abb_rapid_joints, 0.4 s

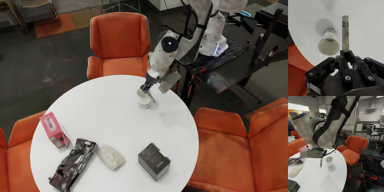R joints 26 27 -12 -118 -22 144 106, 584 105 208, 9 -29 -95, 96 29 0, 17. Camera 1001 671 972, -38 -53 -76, -82 57 1
MoveAbsJ [26.1,27.3,-11.6,-118.3,-21.6,143.7,105.8], vmax, fine, tool0;
g_MoveTo 17.2;

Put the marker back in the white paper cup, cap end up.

MoveAbsJ [34.2,25.0,-20.0,-121.7,-34.8,137.8,120.0], vmax, fine, tool0;
g_MoveTo 0.1;
